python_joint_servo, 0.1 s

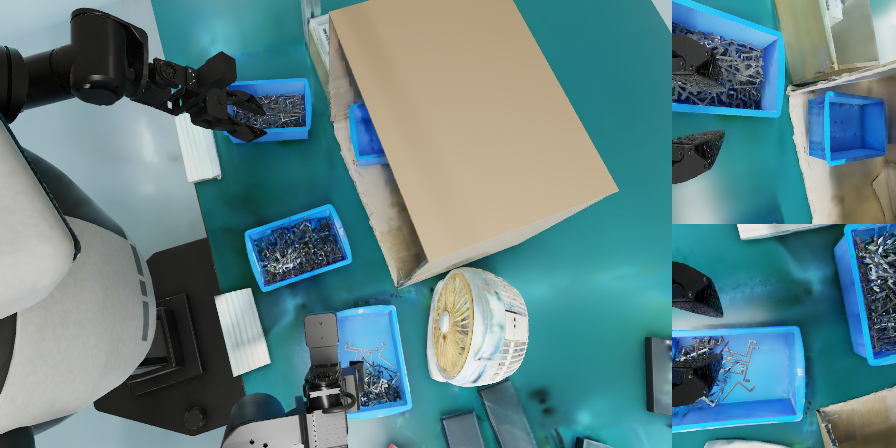R joints -10 -50 43 -138 41 72 78, 313 -202 109, 13 17 -98, 97 -21 10, 39. L joints 40 26 22 -145 31 64 0, 308 327 105, 62 -7 -78, -19 -98 -6, 40. Camera 321 -160 952, 8 25 -96, 95 -31 0
right.servo_j([-0.177, -0.880, 0.750, -2.413, 0.709, 1.265, 1.370])
right.gripper.move(0.039)
left.servo_j([0.698, 0.454, 0.380, -2.537, 0.535, 1.122, -0.008])
left.gripper.move(0.040)

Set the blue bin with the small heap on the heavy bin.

right.servo_j([-0.214, -0.875, 0.789, -2.402, 0.729, 1.276, 1.396])
left.servo_j([0.703, 0.456, 0.397, -2.542, 0.539, 1.124, -0.015])
left.gripper.move(0.039)
